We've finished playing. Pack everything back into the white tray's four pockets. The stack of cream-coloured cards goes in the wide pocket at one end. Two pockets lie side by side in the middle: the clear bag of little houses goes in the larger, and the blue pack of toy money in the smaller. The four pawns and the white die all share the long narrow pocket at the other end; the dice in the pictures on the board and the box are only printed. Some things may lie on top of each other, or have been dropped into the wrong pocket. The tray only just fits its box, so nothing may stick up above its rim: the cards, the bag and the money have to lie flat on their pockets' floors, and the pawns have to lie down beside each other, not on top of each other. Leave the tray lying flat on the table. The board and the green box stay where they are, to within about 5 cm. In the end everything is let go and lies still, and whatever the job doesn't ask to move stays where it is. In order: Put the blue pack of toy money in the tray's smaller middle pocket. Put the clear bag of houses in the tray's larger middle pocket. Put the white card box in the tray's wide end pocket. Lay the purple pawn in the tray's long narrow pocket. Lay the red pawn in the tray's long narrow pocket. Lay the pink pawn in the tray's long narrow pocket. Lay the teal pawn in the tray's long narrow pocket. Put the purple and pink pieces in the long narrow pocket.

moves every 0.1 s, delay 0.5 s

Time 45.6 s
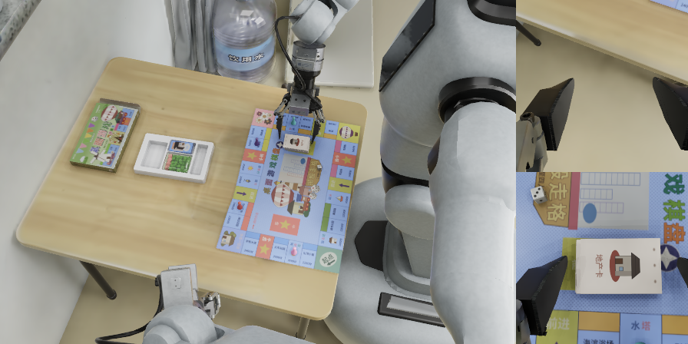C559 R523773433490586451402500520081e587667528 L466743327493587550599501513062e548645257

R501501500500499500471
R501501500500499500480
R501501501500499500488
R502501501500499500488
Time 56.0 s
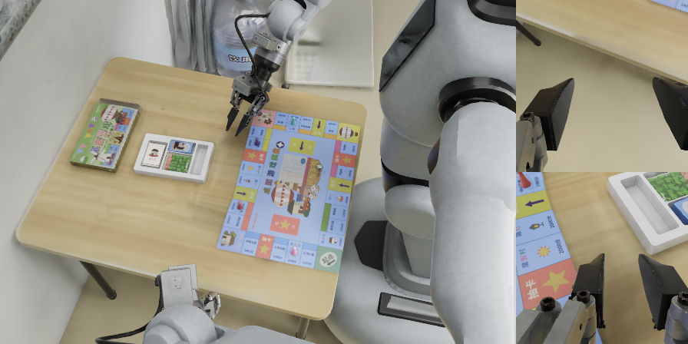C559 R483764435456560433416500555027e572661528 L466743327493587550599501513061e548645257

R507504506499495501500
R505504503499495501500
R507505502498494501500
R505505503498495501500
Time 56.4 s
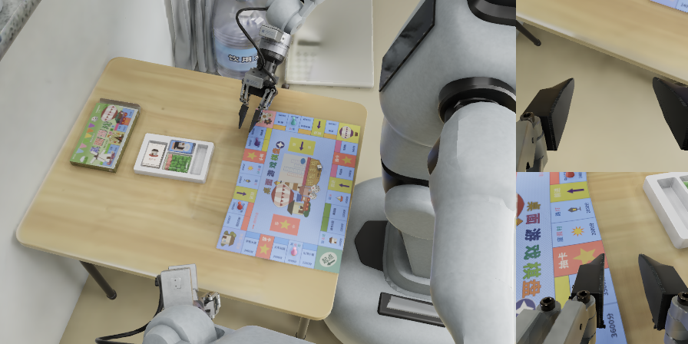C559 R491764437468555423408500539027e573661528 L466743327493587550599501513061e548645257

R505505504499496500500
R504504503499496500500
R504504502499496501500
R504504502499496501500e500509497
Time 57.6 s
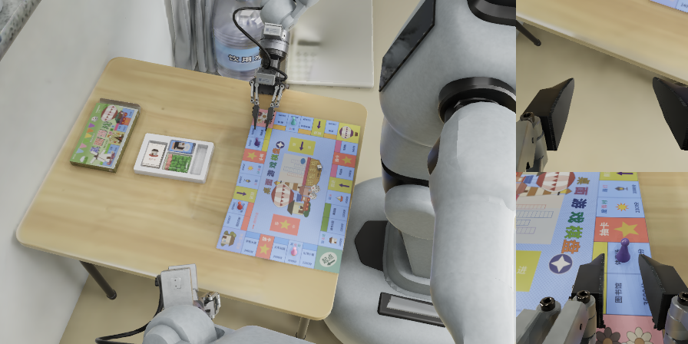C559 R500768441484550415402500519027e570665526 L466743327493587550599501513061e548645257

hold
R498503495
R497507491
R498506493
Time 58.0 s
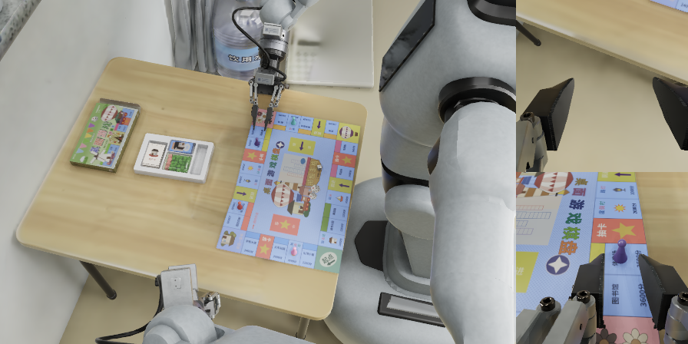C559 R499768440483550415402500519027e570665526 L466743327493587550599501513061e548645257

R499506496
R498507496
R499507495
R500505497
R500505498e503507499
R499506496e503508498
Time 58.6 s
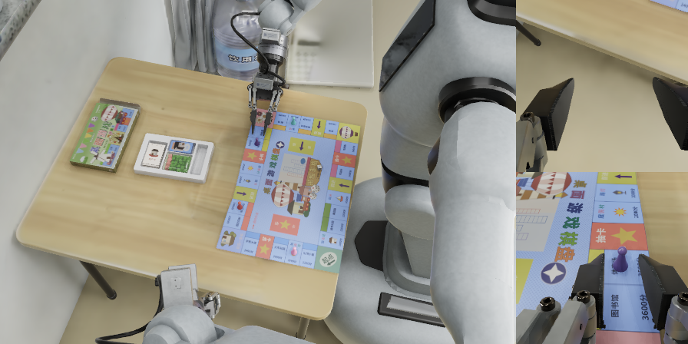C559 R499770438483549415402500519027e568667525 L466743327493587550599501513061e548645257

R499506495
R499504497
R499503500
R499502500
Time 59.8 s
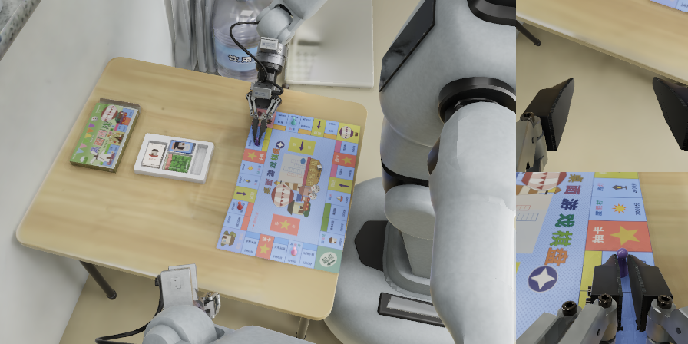C559 R498773434483550415402500519010e567671523 L466743327493587550599501513061e548645257

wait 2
R500493500
R500486500
R496479498505497500500
R493477496509494499500
R486477491511491500500
R484483490513489500500
R481487486514488500500
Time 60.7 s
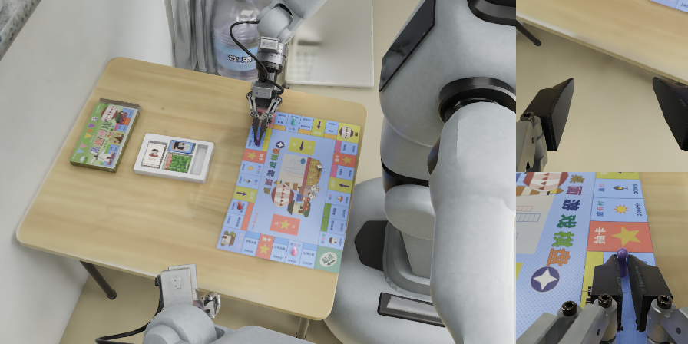C559 R498772434484550415402500519010e567670523 L466743327493587550599501513061e548645257

R480491487514488500500
R480495488514489501500e467496484
R478498490515490502500e466496481
R477497489514489502500
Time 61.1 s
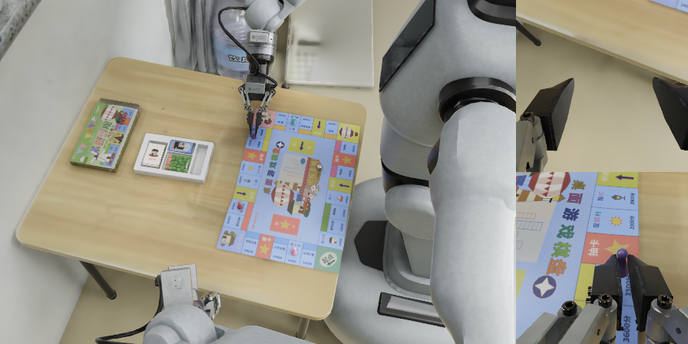C559 R495766433492562422400500510010e564664524 L466743327493587550599501513061e548645257

R477497489514489503500
R477500491515490503500
R479500491514489503500
R478500490514489504500
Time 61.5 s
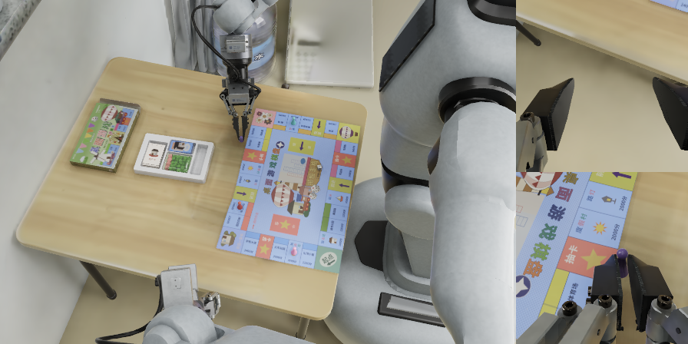C559 R488764429505577437400500493010e550661518 L466743327493587550599501513061e548645257

R478501492515490505500
R478501491514489506500
R478501492514489506500
R487501497508495503500
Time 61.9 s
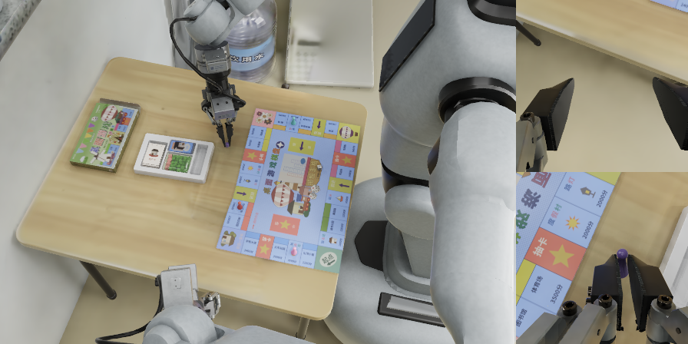C559 R479763424511589455403500477010e535657508 L466743327493587550599501513061e548645257

R488502496507495503500e490501484
R486504499509494504500
R488502489507494504500
R492501497504497503500
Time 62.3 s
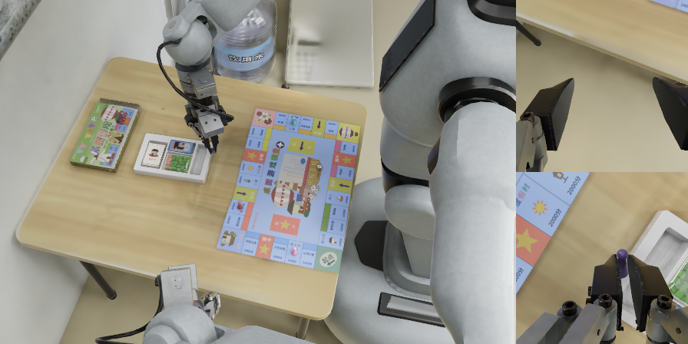C559 R471764420510597476408499461010e523653495 L466743327493587550599501513061e548645257

R493502501504497502500
R493503501505497503500
R493503497504496503500
R493503498504496503500
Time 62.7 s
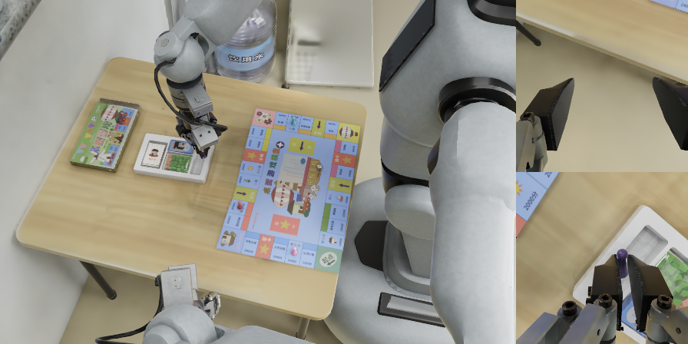C559 R466765417506599488412500453010e517652486 L466743327493587550599501513061e548645257

R493503498504497503500e497506491
R493503498504497503500e498508492
R497502498
R498500498
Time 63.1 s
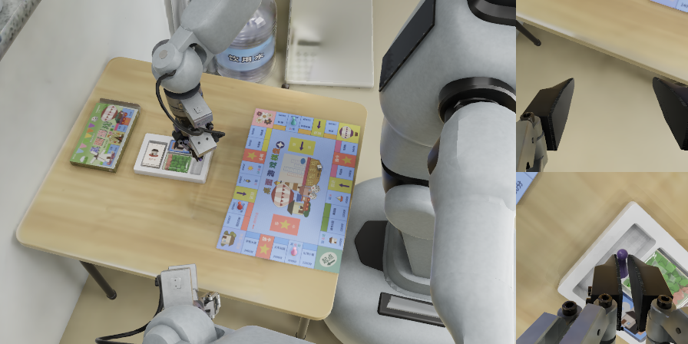C559 R463766416503600494414500449010e514652481 L466743327493587550599501513061e548645257

hold
hold
hold
hold
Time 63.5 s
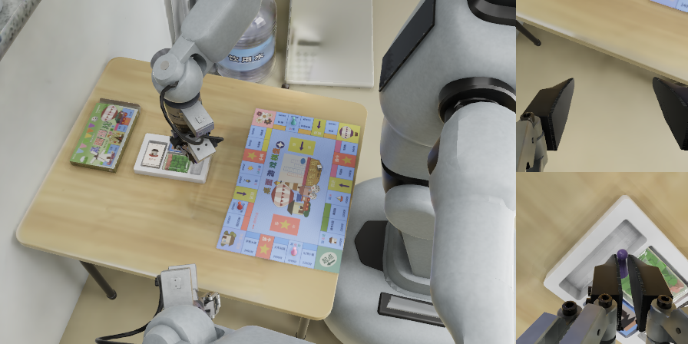C559 R461767416500600499417500444010e513653478 L466743327493587550599501513061e548645257

R500505498
R500509495
R500508496
R499506499
R499505501
R500507501e502511500
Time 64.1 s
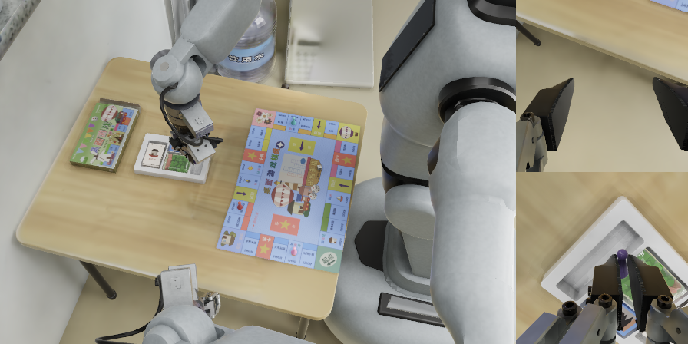C559 R460767415500600500417500444010e513654478 L466743327493587550599501513061e548645257

R500508501e503513500
R501506500
R500505501
R499506501
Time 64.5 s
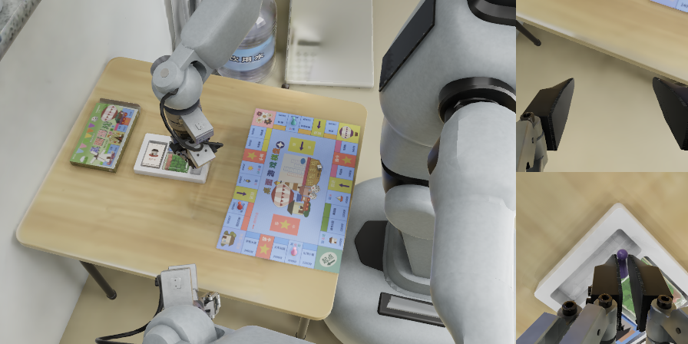C559 R460770414500600500417500445010e513656476 L466743327493587550599501513061e548645257

R499505500
R500503500
R500502500
R500502501500499500504e502507501
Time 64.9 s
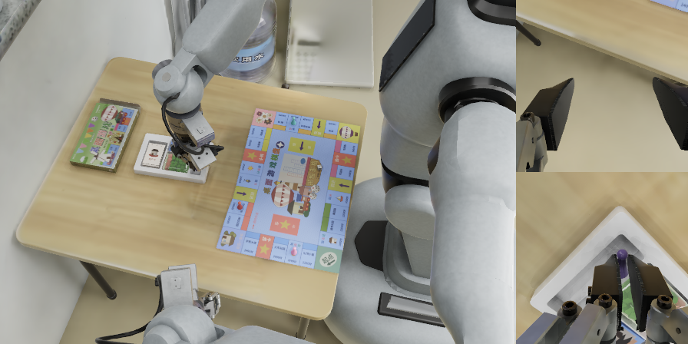C559 R460773414500600500417500444010e513659476 L466743327493587550599501513061e548645257

Re502506501
hold
hold
hold
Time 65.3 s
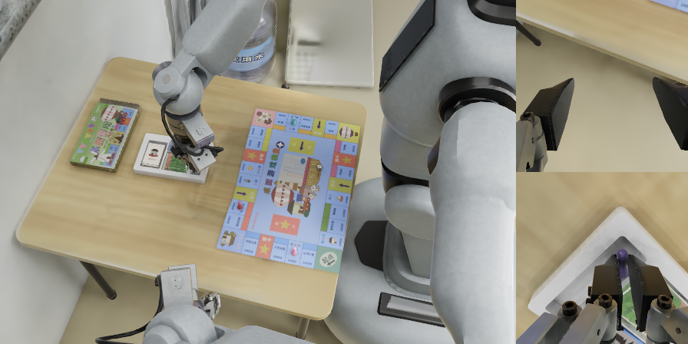C559 R460774414500600500417500445010e514660476 L466743327493587550599501513061e548645257

hold
hold
hold
hold
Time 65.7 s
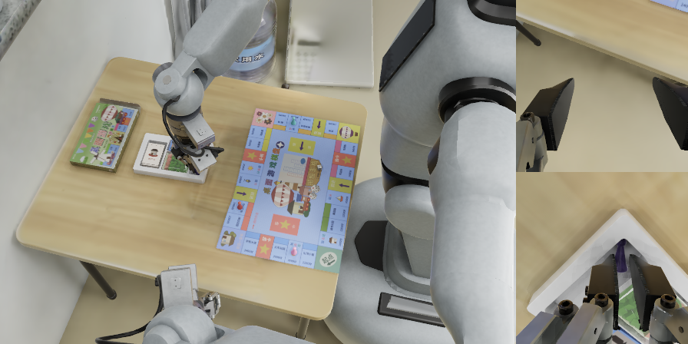C559 R460774414500600500417500444013e514661476 L466743327493587550599501513061e548645257

hold
R501489499499501499500
R503479497497501498500
R507478493492502495500
R512485489487503492500
R514491490486505491506
R516495489485505491506
R517497488485505491507
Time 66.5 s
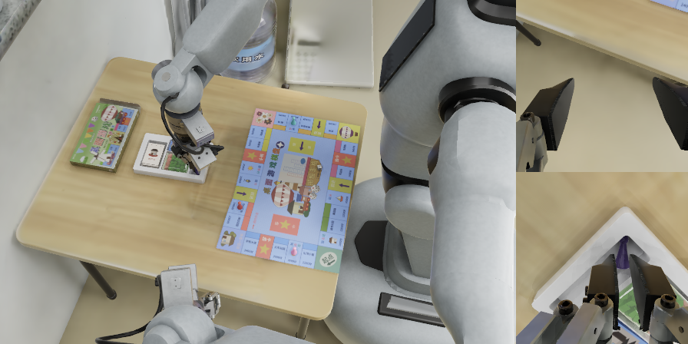C559 R461772414501600499417500445013e514661477 L466743327493587550599501513061e548645257

R516499489485505491500
R516499488485504491505
R516501489485504492500
R516502489485505492500
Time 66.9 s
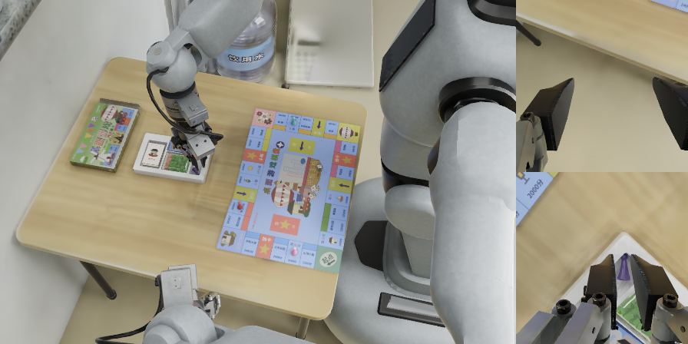C559 R465766410511597480414499449016e517661483 L466743327493587550599501513061e548645257

R517502489485505492500
R516503488484505493500
R516503488484505493500
R510503494491503495500
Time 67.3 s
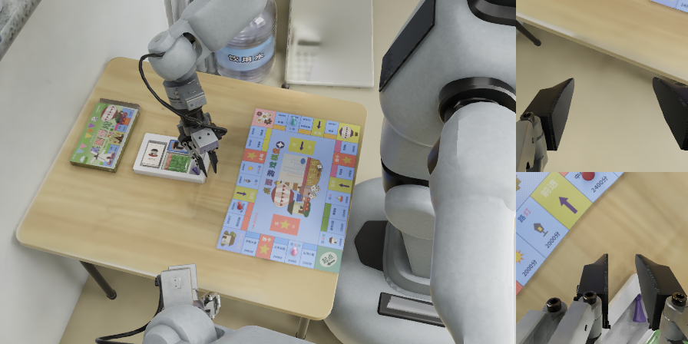C559 R472765405521589458411499454023e522667489 L466743327493587550599501513061e548645257

R508504495493502496500
R508502492490503496500
R511505493490503495500
R507504497495502497500e502503500
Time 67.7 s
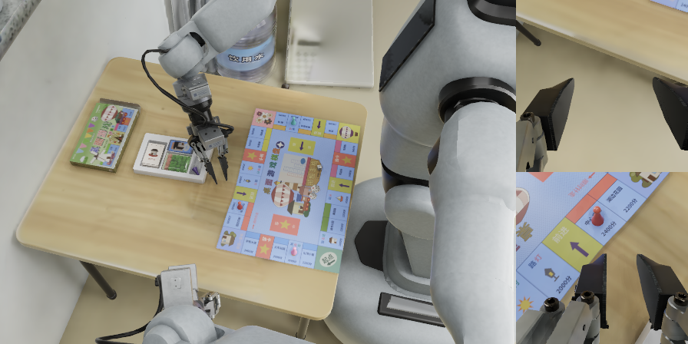C559 R478765400526574438408499460024e528675492 L466743327493587550599501513061e548645257

R504503497496501498500e500501499
R505503497495501498500
R507506497494501497500
R507505496494501497500
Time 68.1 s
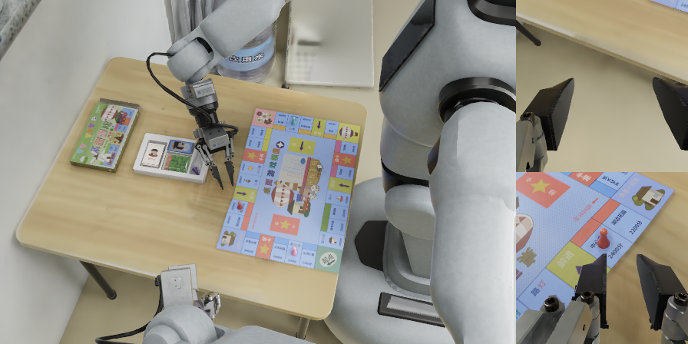C559 R482766397527563428407499464024e531680492 L466743327493587550599501513061e548645257

R506505495494502497500
R505503496496501498500
R503502498
R500499497
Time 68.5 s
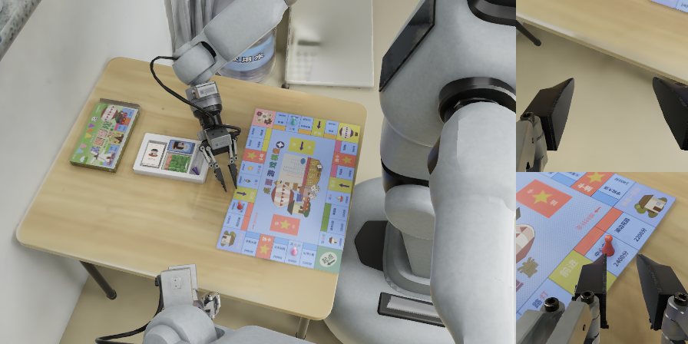C559 R484767396528557422406499466024e533683492 L466743327493587550599501513061e548645257

R501499497
R501499498
R501499498
R501499498
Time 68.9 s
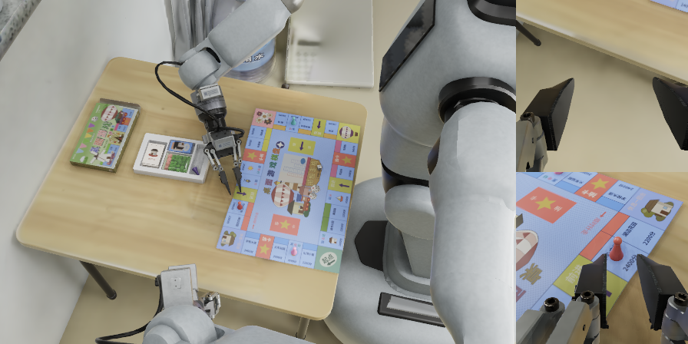C559 R485769395528551418405500468024e534686491 L466743327493587550599501513061e548645257

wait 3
R503504496
R505507492
R505506493
R504506495
R503507495
R504508494
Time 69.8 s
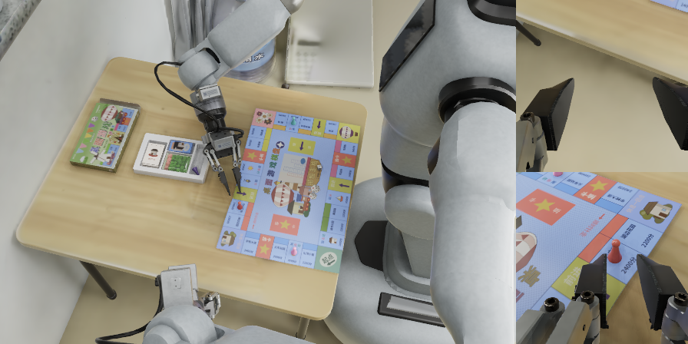C559 R485768394528550418405500468024e534686491 L466743327493587550599501513061e548645257

R502506497
R501505498
R501506497
R502507496
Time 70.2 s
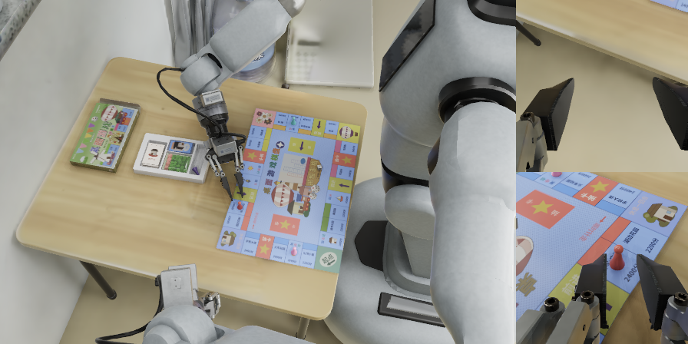C559 R487770391528550418405500468024e534688490 L466743327493587550599501513061e548645257

R502506498
R501504500
R500503500
R500503500500500500484
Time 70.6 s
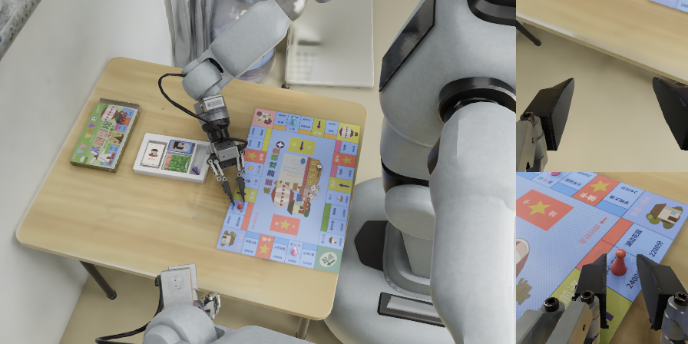C559 R488772389528550418405500468024e534689488 L466743327493587550599501513061e548645257

R500503501500500500484
R500502502500500500489
hold
hold
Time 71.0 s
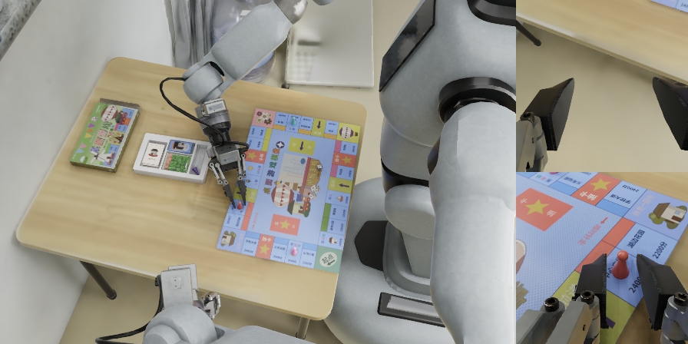C559 R488773388528550418405500468024e534689487 L466743327493587550599501513061e548645257

hold
hold
hold
hold
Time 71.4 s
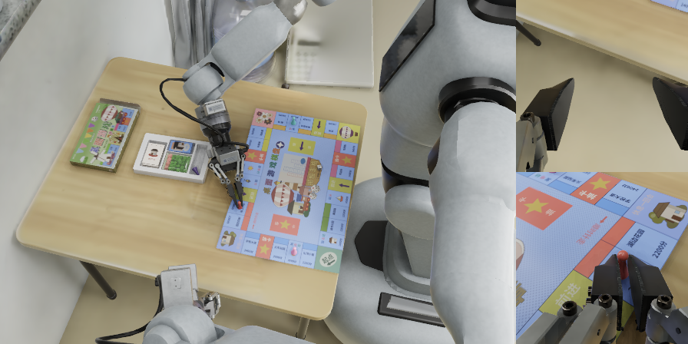C559 R488774388528550418405500468010e534689487 L466743327493587550599501513061e548645257

hold
R501493500
R501486500
R496478503505499503500
R492475506511498505500
R487476510514495507500
R486482513515494507500
R484488516516495507500
R483492517516495508500
R483495517516494508500
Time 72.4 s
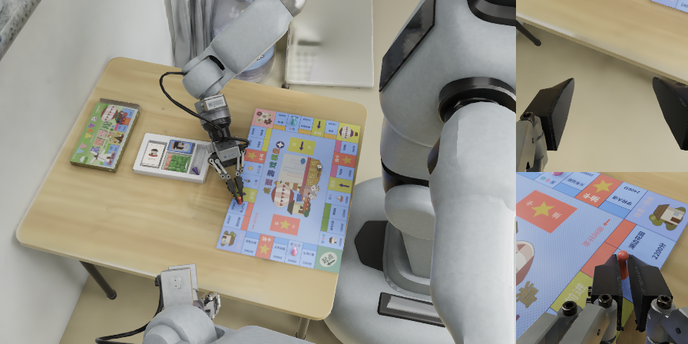C559 R488769390528555421405501467010e534685491 L466743327493587550599501513061e548645257

R483497518517495508500
R483498518516495508500
R483498518516495508500
R482499518516495509500
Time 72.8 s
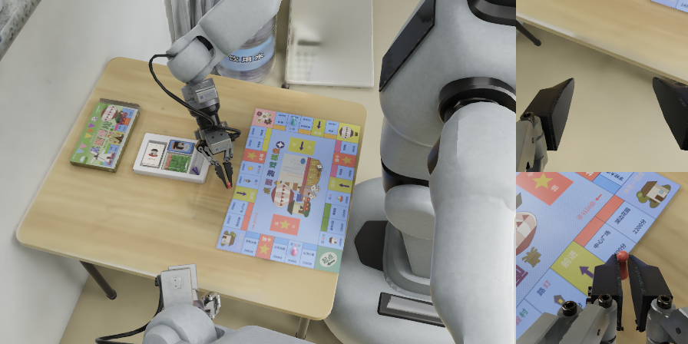C559 R481764397526574438408500461010e528674493 L466743327493587550599501513061e548645257

R483499517516494509500
R491499509509497505500
R492500507507497505500
R489502512509497506500
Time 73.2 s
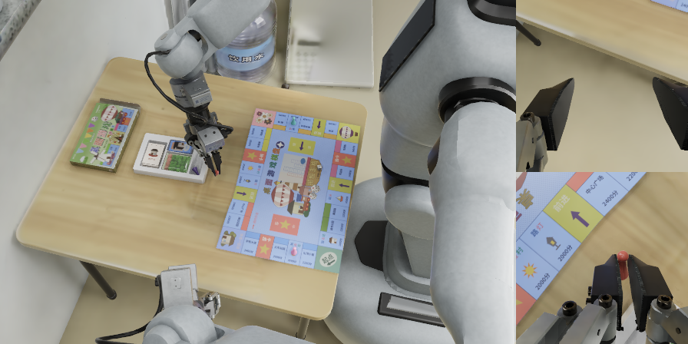C559 R474764406520589460411500455010e523665491 L466743327493587550599501513061e548645257

R489501509509497506500
R494500505505498504500
R496501504504498503500
R494502505505499503500
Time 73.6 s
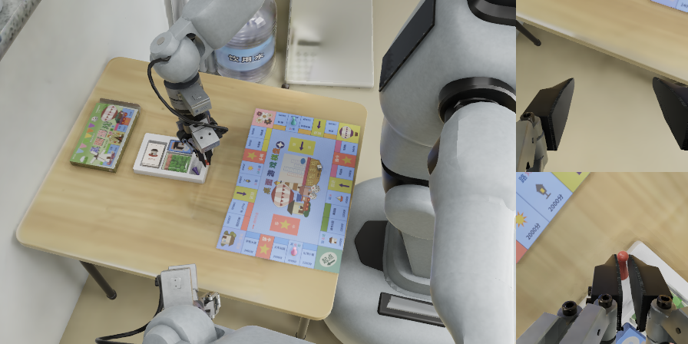C559 R468764412512597478413500450010e519659487 L466743327493587550599501513061e548645257

R494502503505499503500
R495502503504498504500
R494502505504498504500
R496502504504499503500
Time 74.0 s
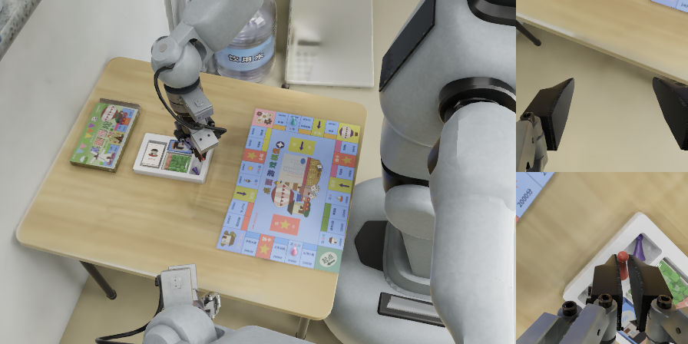C559 R465765417507599489415500447010e517656485 L466743327493587550599501513061e548645257

R496502502503499502500
R497500499
R498499499
R498499499
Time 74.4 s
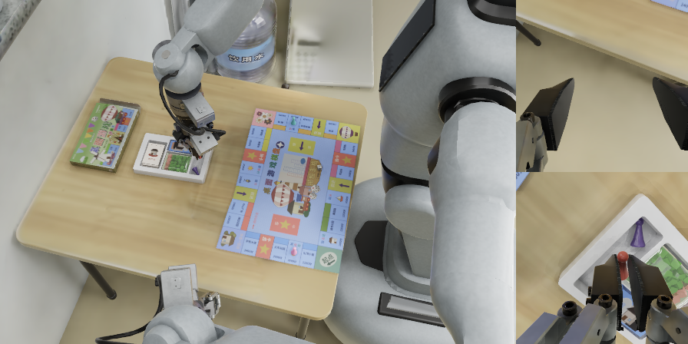C559 R463767419502600496416500445010e516655483 L466743327493587550599501513061e548645257

hold
hold
hold
hold
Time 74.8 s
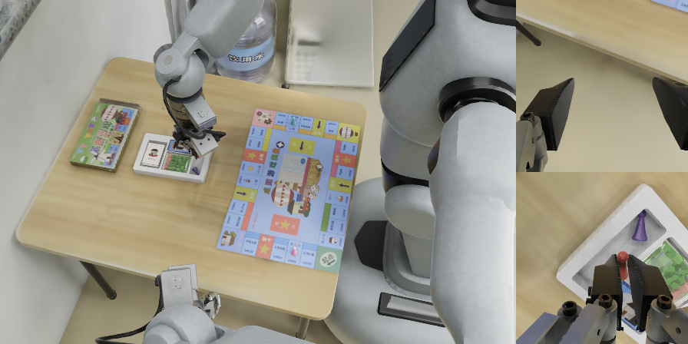C559 R462768420501600499417500445010e515655482 L466743327493587550599501513061e548645257

R499502497
R499506494
R500505496
R501505499
R500505501
R500507500
R501507500
R501507500
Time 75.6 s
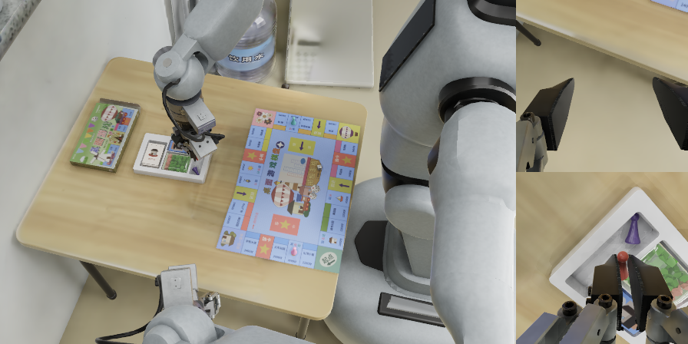C559 R461769418500600499417500444010e515656481 L466743327493587550599501513061e548645257

R501508500
R501506500e502510500
R501504500e503509501
R501501499500500500504
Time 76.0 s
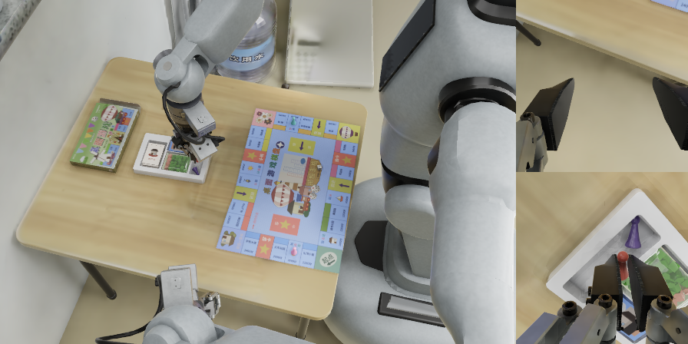C559 R461770418500600499417500444010e515657480 L466743327493587550599501513061e548645257

hold
hold
hold
hold
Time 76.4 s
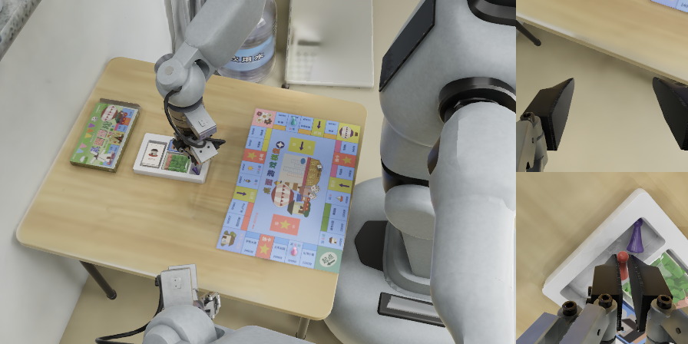C559 R461773418500600500417500444010e515659480 L466743327493587550599501513061e548645257

hold
hold
hold
hold
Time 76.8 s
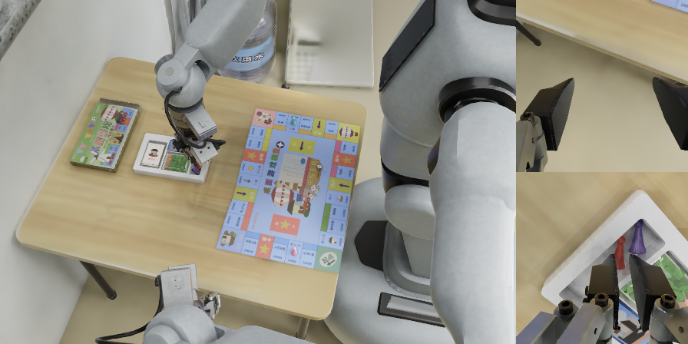C559 R461773418499600500417499444013e515660480 L466743327493587550599501513061e548645257

hold
R504489497498500499500
R508477493497501498500
R515479483493502496500
R523487475489502493500
R522495480490502494500
R521498480490502494506
R525499475489503493506
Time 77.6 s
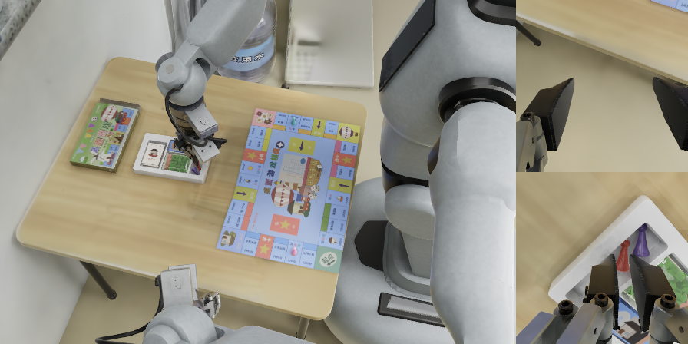C559 R463770418501600499417500444013e516659481 L466743327493587550599501513061e548645257

R522500479490502494500
R522500479490502495500
R524500476488503494500
R522501478490502494500
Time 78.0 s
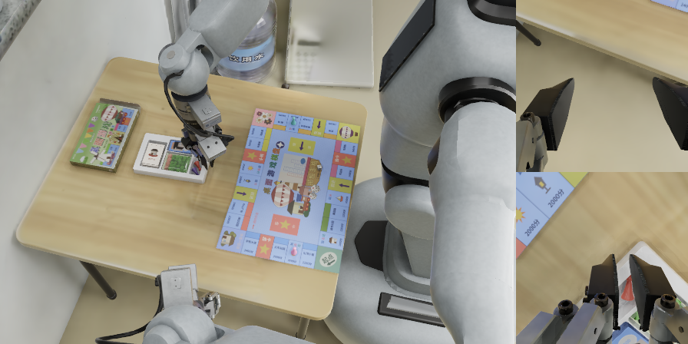C559 R471765410509599485415500447014e518660485 L466743327493587550599501513061e548645257

R522501479490502495506
R524499475488503495506
R523500480490502495505
R523500479490502495500
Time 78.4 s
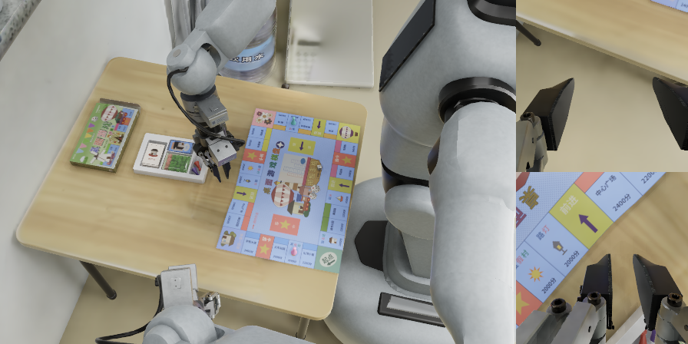C559 R480765400517594470413500451018e521665489 L466743327493587550599501513061e548645257

R524499475488503494500e516524505
R523501479489502494500e515523504
R523500478489502495500
R523499476488503495500
